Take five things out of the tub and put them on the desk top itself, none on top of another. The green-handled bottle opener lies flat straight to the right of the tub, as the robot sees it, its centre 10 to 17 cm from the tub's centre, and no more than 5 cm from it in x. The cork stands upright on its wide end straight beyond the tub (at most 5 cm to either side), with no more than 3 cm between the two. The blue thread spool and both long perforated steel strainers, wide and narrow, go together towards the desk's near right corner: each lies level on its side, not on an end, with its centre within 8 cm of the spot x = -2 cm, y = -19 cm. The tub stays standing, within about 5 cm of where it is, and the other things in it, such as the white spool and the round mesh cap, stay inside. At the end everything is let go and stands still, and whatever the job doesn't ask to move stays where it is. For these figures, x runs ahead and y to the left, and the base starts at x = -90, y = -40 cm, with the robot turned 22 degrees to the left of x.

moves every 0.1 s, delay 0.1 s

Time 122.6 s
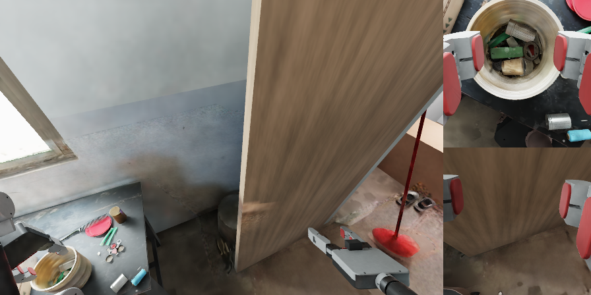C544 R607685327501567574600498501106e614608191 L354681302481597516565500576080e411616254 E500545

hold
hold
hold
hold
hold
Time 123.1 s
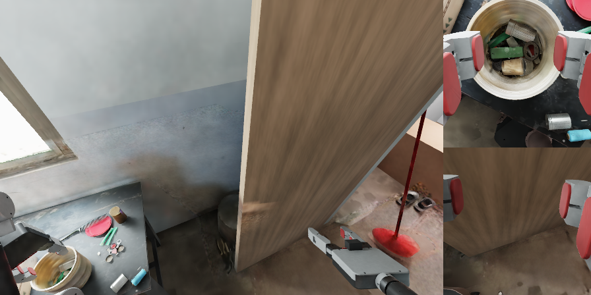C544 R607685327501567574600498501106e614608191 L354681302481597516565500576081e411616254 E500545

hold
hold
hold
hold
hold
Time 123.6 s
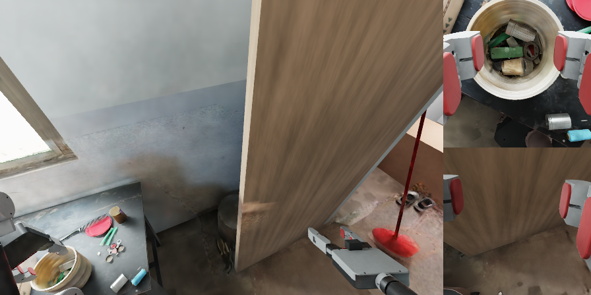C544 R607685327501567574600498501106e614608191 L354681302481597516565500576081e411616254 E500545

hold
hold
hold
hold
hold
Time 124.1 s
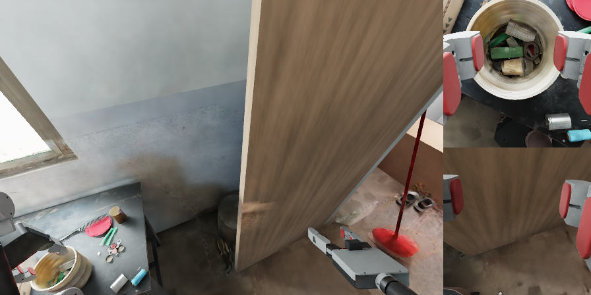C544 R607685327501567574600498501106e614608191 L354681302481597516565500576081e411616254 E500545

hold
hold
hold
hold
hold
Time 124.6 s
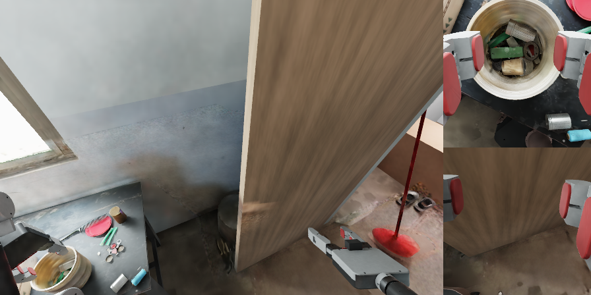C544 R607685327501567574600498501106e614608191 L354681302481597516565500576081e411616254 E500545

hold
hold
hold
hold
hold
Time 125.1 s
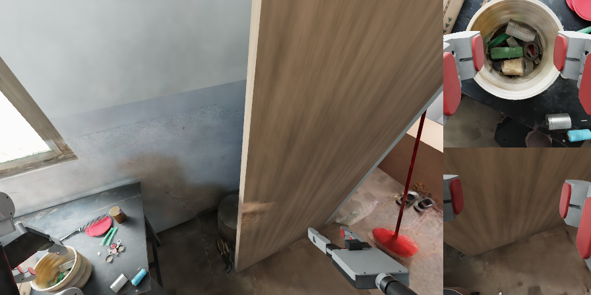C544 R607685327501567574600498501106e614608191 L354681302481597516565500576081e411616254 E500545

hold
hold
hold
hold
hold
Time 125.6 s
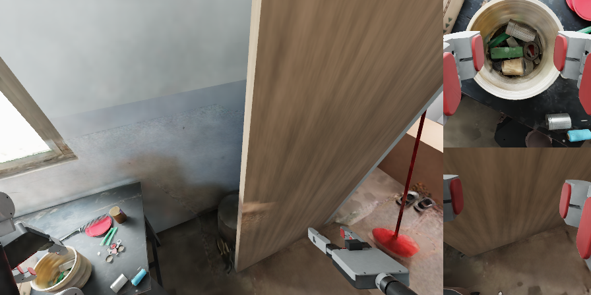C544 R607685327501567574600498501106e614608191 L354681302481597516565500576081e411616254 E500545

hold
hold
hold
hold
hold
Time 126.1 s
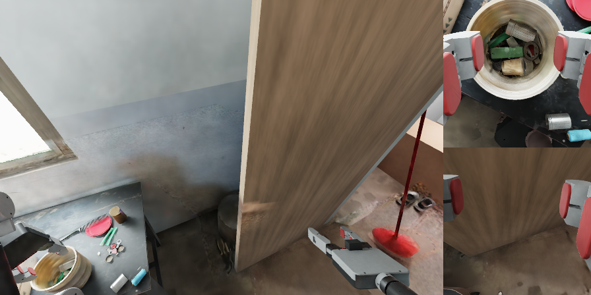C544 R607685327501567574600498501106e614608191 L354681302481597516565500576081e411616254 E500545

hold
hold
hold
hold
hold
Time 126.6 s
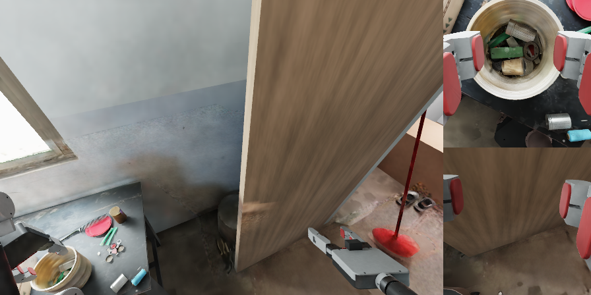C544 R607685327501567574600498501106e614608191 L354681302481597516565500576081e411616254 E500545

hold
hold
hold
hold
hold
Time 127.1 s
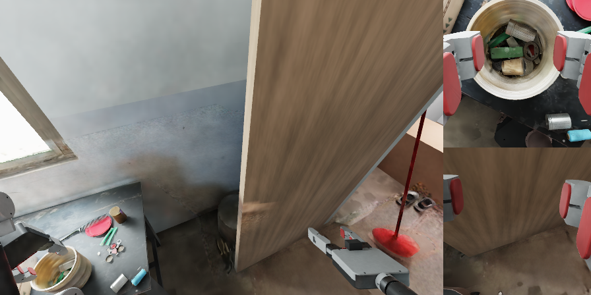C544 R607685327501567574600498501106e614608191 L354681302481597516565500576081e411616254 E500545

hold
hold
hold
hold
hold
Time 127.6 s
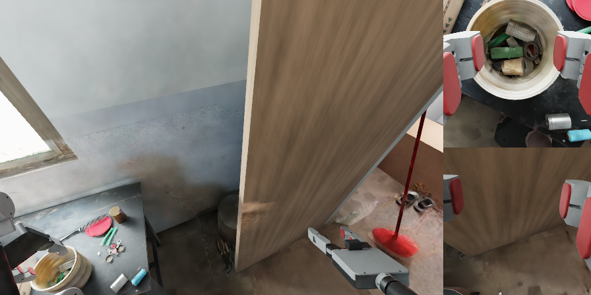C544 R607685327501567574600498501106e614608191 L354681302481597516565500576081e411616254 E500545

hold
L508501509505498493500
L517501519510497486500
L521504525515495481492
L523507529517494477492
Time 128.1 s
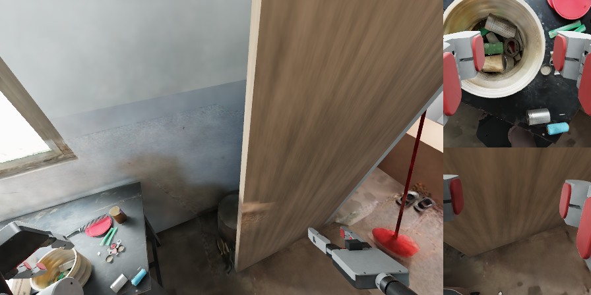C544 R607685327501567574600498501106e614608191 L360682308495597526562483577075e409615255 E500545

L515518517510496486500e499498500
L503529504502498498500e511501495
L502532501
L502533499
L501529499
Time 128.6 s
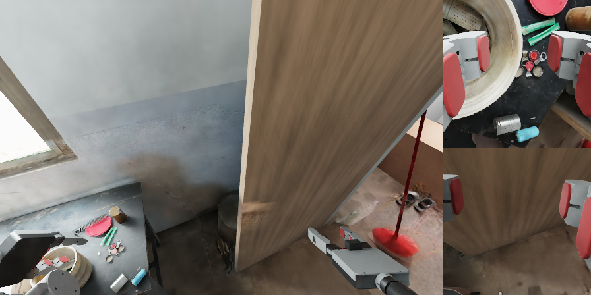C544 R607685327501567574600498501106e614608191 L364694314509592538554464576070e409616253 E500545

L502524498
L501520499
L500519499
L500513499
L500508499
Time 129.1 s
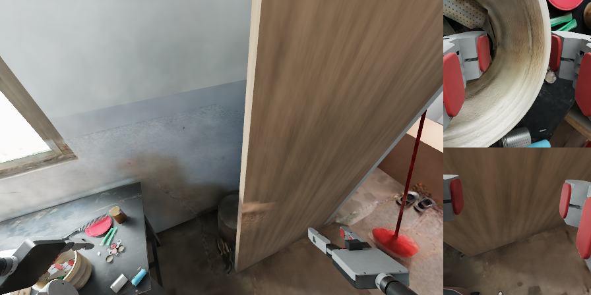C544 R607685327501567574600498501106e614608191 L365706314509592537554464576069e410617249 E500545

L500506501
L501506501
L502505502
L502504504
L501502503
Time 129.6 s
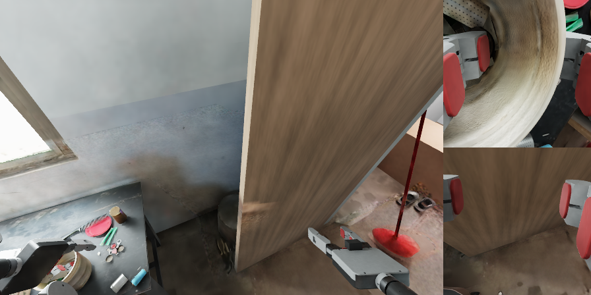C544 R607685327501567574600498501106e614608191 L365709315509592537554464576069e410617249 E500545

hold
hold
hold
hold
L500502500
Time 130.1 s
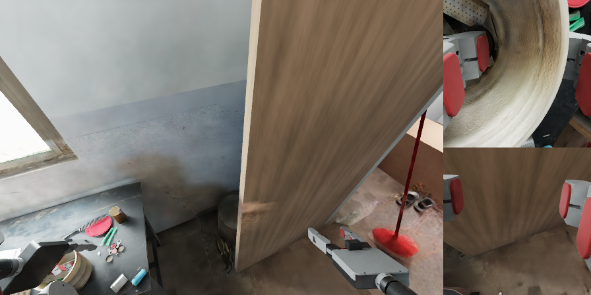C544 R607685327501567574600498501106e614608191 L365710315509592537554464576070e410617249 E500545

L501505501500501500500
L502505502500502499500
L501505501
L501505502499502500500
L502504502
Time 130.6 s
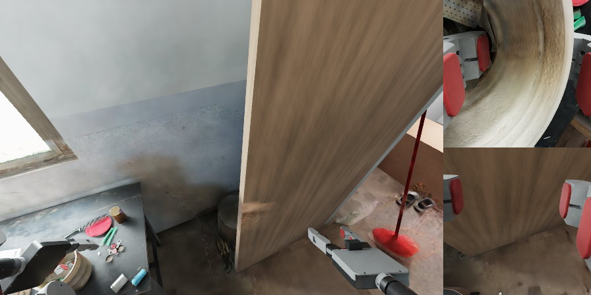C544 R607685327501567574600498501106e614608191 L366712316510592537555464575070e409617249 E500545

L503502503500504500500
L504501504500506500500
L503501504500506500500
L503500504500506500500
L501500502500503500500
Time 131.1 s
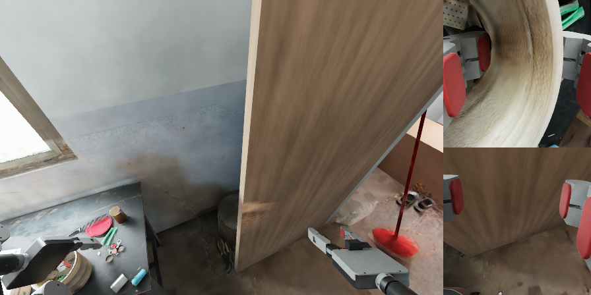C544 R607685327501567574600498501106e614608191 L368713317514593535561464571070e406617250 E500545

hold
hold
hold
hold
L500496500
L500493500501501501500
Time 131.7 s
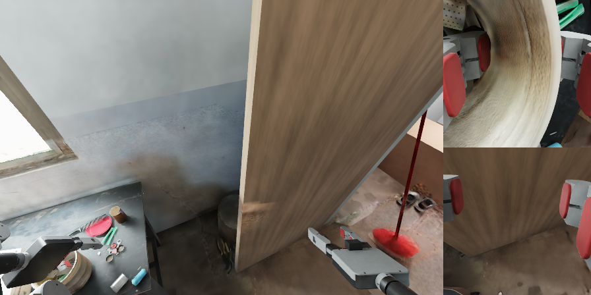C544 R607685327501567574600498501106e614608191 L368713318514593535562464570070e405617250 E500545

L499491500
L500491500
L498483499
L497474497
L497469498
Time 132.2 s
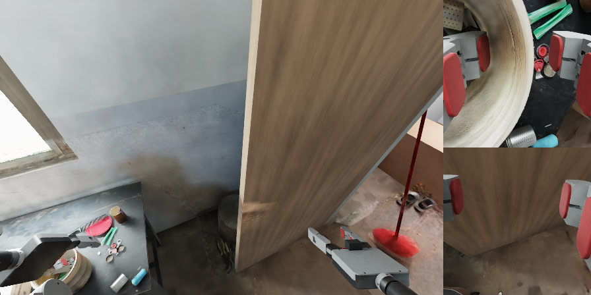C544 R607685327501567574600498501106e614608191 L368706317514592535564464568070e406616251 E500545

L498467498
L498463500
L499460501
L498465501500498501500
L497471499499495501500
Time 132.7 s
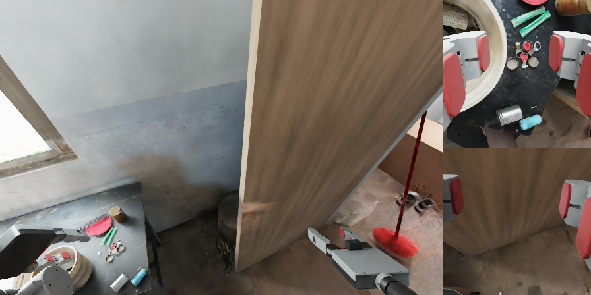C544 R607685327501567574600498501106e614608191 L367687316514593535563464569070e405614257 E500545

L492484493495478501500
L489494489491462502500
L492498488490459502505
L492499488490458501505
L492499488490459501500
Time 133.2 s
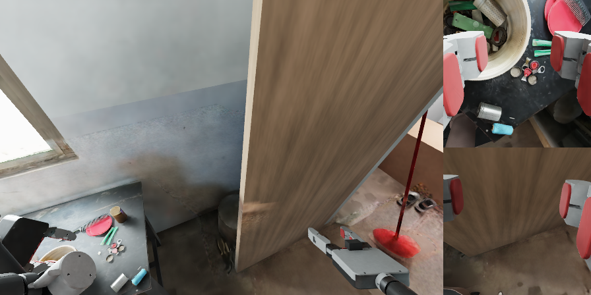C544 R607685327501567574600498501106e614608191 L361681310493597523513478597073e417610265 E500545

L490499486489459502500
L490499488489459502507
L489499486489459502506
L488498488490460502500
L488499487490460502500
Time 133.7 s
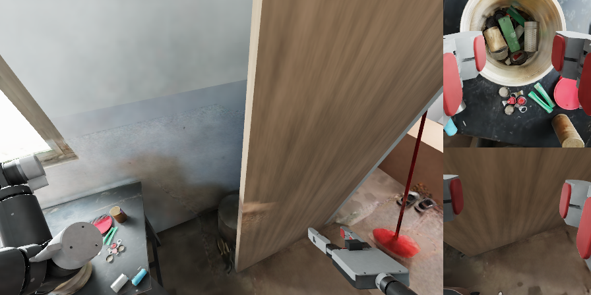C544 R607685327501567574600498501106e614608191 L356681303483598492438495578078e420600277 E500545

L492499494494479501500
L497499500499497500500
hold
hold
hold
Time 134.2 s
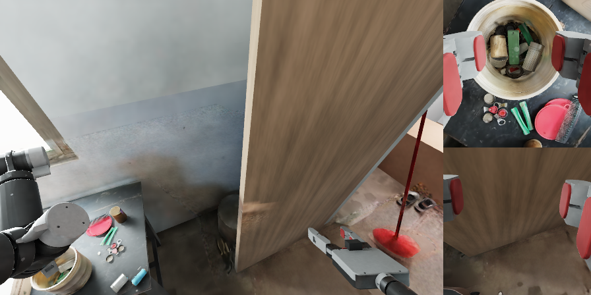C544 R607685327501567574600498501106e614608191 L353681300485597481419499559078e414595283 E500545

hold
hold
hold
hold
hold
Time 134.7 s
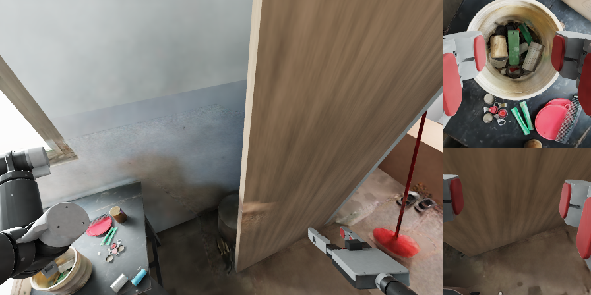C544 R607685327501567574600498501106e614608191 L353681300485597481419499559077e414595283 E500545

hold
hold
hold
L498502489497518498500
L496503478495537497500
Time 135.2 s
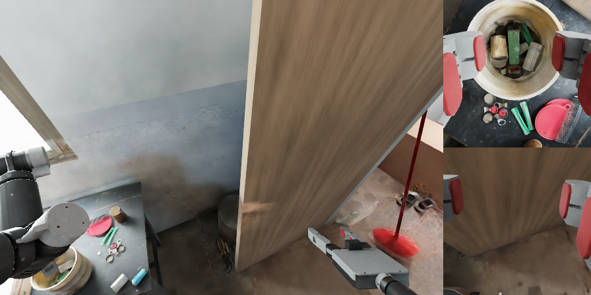C544 R607685327501567574600498501106e614608191 L353681300485597481423500564077e414597281 E500545

L495504474495542497500
L496506471495542497500
L496506471495542497494
L495506471494543497493
L496513477495532498500
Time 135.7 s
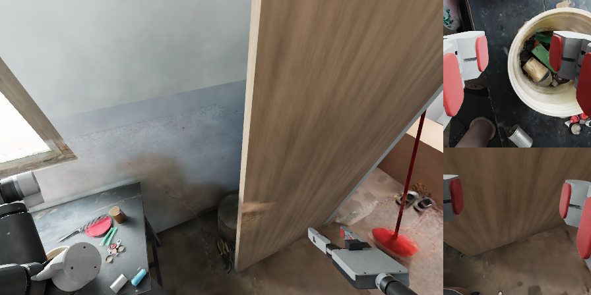C544 R607685327501567574600498501106e614608191 L351683285477597487494512599071e419608267 E500545

L497520483497521498500
L499529491499511499500e496513473
L500535497e497510477
L500532496
L500528495
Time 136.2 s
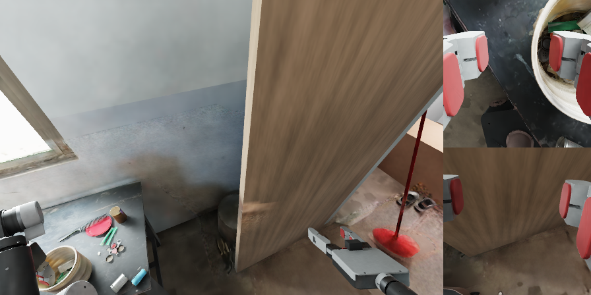C544 R607685327501567574600498501106e614608191 L350697280476597490522515596071e419615253 E500545

L500525494
L499522493
L499517495
L500512497e493503493
L500510499e493503494
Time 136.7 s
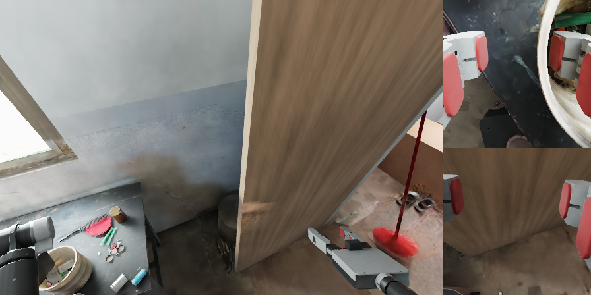C544 R607685327501567574600498501106e614608191 L349709278476597490522515596072e419616248 E500545

L500509499
L504506499499494500500
L507503499499488500500
L508501501500487500500
L509500500501487500500
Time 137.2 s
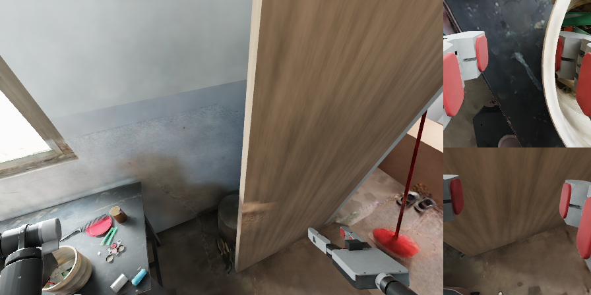C544 R607685327501567574600498501106e614608191 L351712278477596487511516598072e418617248 E500545

L509500501501487499500
L509500501500488499500e497498507
L509500502500489500500
L509500502500489500500
L509500502500489500500
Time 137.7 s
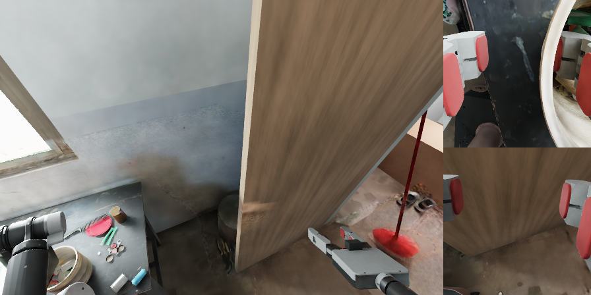C544 R607685327501567574600498501106e614608191 L356713278481597482487515598071e418615253 E500545

L509499503500489500500
L506494502500492500500
L501490501500495500500
L499483503e496500503
L499477504e496499504
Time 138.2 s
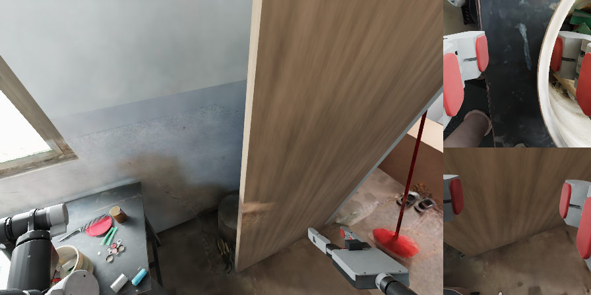C544 R607685327501567574600498501106e614608191 L360710278485597479473516595072e419613258 E500545

L498471503
L499466504
L500462503
L500459503
L497468513502490502500
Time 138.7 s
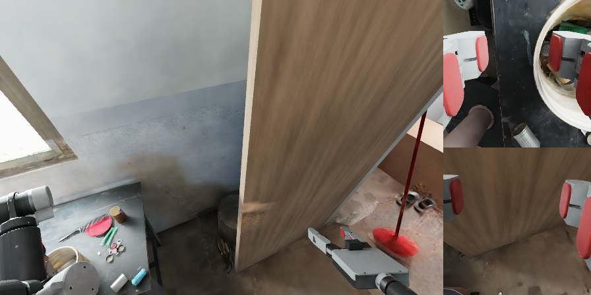C544 R607685327501567574600498501106e614608191 L359692279485597479472517595071e417611263 E500545

L494475523504479504500
L491484535505469506507
L489491544507461507507
L491494537506467506500
L493494530504475504505
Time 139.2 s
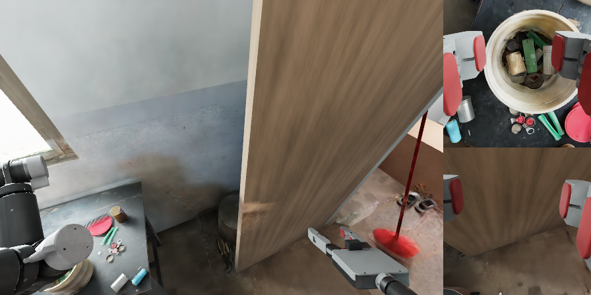C544 R607685327501567574600498501106e614608191 L355682295486597480428504569077e413602277 E500545

L496497515502487502500
L499498504
hold
hold
hold
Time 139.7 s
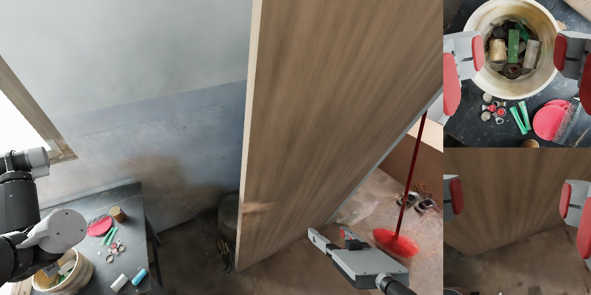C544 R607685327501567574600498501106e614608191 L353681301486597481417499556081e411597282 E500545

hold
hold
hold
hold
hold
